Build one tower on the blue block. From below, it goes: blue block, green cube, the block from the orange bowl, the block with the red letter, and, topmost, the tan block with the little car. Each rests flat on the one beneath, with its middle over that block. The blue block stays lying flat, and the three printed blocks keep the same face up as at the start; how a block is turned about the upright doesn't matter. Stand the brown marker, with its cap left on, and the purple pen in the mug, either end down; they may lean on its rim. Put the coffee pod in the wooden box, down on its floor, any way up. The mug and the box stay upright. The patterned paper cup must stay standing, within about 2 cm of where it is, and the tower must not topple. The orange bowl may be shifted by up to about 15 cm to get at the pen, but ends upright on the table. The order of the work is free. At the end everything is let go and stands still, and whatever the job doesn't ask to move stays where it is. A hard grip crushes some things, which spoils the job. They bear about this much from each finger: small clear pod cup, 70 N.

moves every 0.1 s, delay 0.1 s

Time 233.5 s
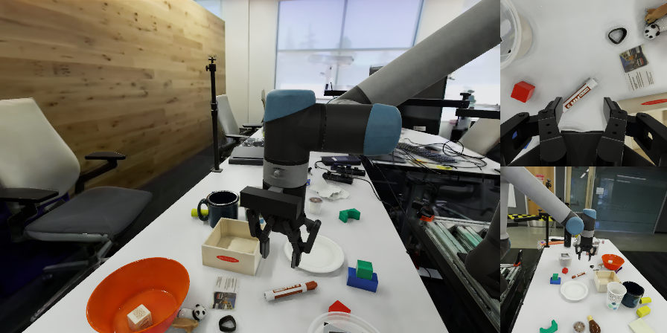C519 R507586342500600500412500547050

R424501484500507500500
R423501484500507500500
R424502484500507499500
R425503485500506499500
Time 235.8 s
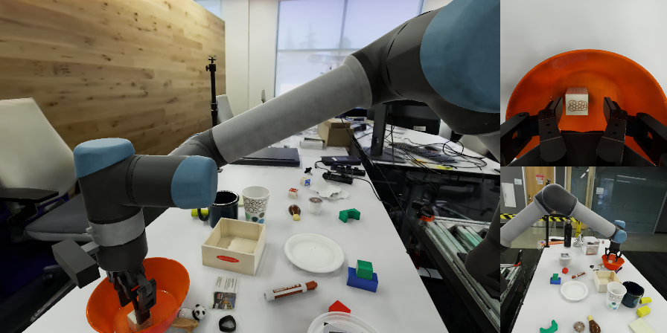C519 R447605331500600500420500560050

R503512502
R503508502
R503502502500501499460
R503500502500501500460
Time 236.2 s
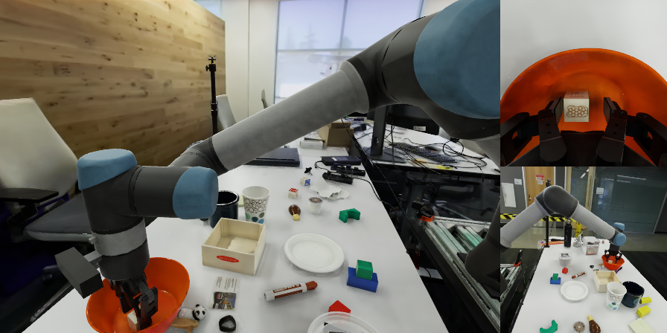C519 R447608331500600500420500560049

R503501502500501500460
R502500502500500500467
R502501502500500499473
R502501502500500499473
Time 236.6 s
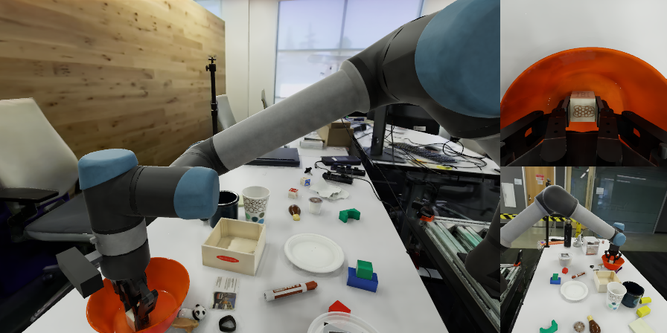C519 R447608331500600500420500561027

R501501502500500500473
R501501502
hold
R502501501
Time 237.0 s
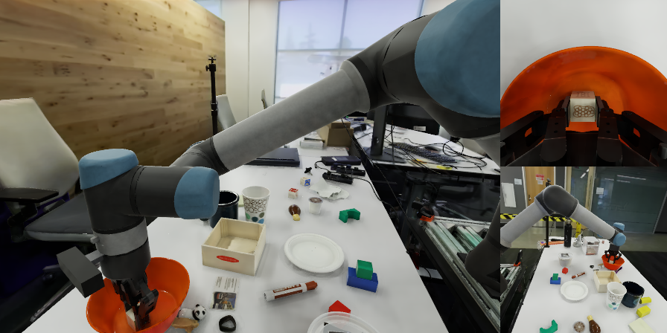C519 R447608331499600500420500561027

R502501501
R502492501
R501483500
R504465501
R505451501
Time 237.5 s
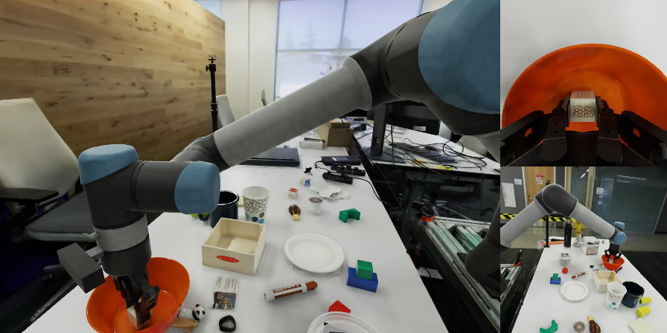C519 R448605331500600500420501561027

R522445505501499500490
R538447507501498501490
R557458512500496501490
R564467513500495501490
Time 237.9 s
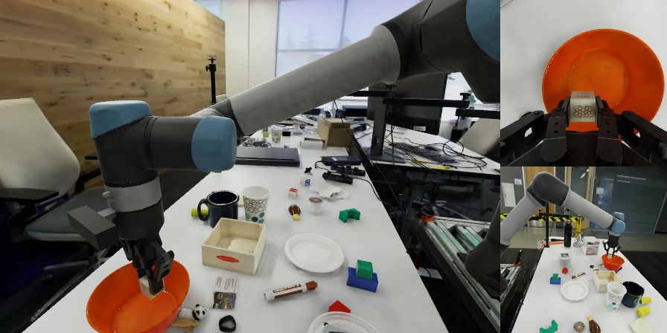C519 R460586334500600500419500559027

R570479514500494500490
R572483514500493501490
R573490514500493501490
R574492514500493501490
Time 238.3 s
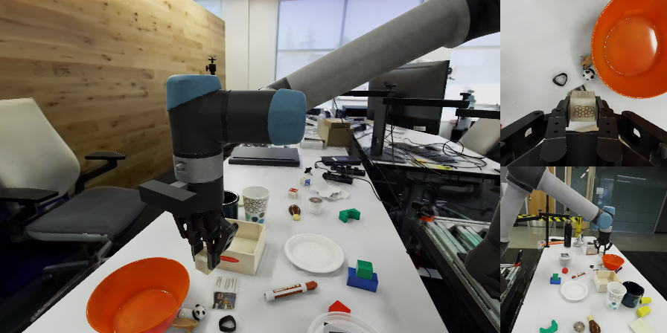C519 R483581338500600500415500553027

R574496514500494500490
R574497514500494500490
R573498514500494501490
R574499514500493501490
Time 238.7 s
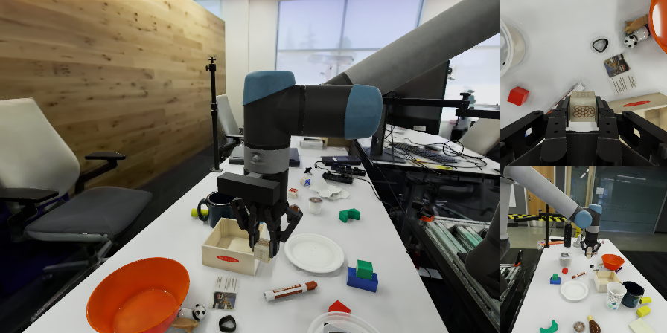C519 R510579343500600500411500546027

R574499514500493501490
R574499514500493500490
R573499513500495501490
R571499514500495501490
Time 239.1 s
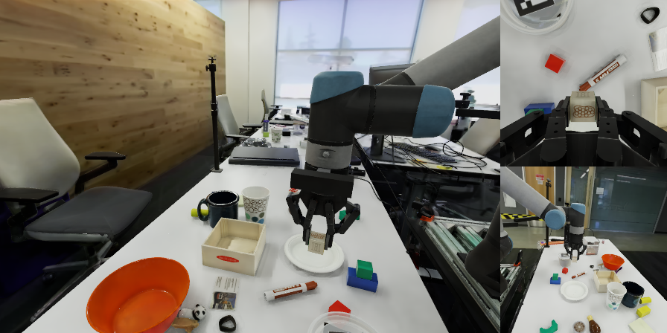C519 R536579349500600500408500539027

R562500511500497501490
R553500510
R537500506
R527500505
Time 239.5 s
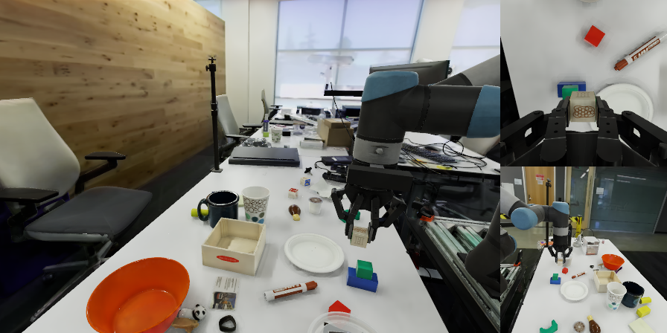C519 R559579353499600500407499536027

R513501501
R506501500
R501501499
hold
